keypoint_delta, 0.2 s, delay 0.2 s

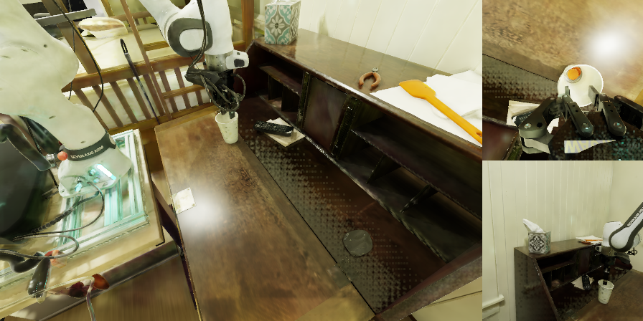R -83 401 635, 0 100 0, -74 0 68, 40. Camera 526, -6 72 69, 100 8 0

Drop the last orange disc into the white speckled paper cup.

R488414499536500469463500531
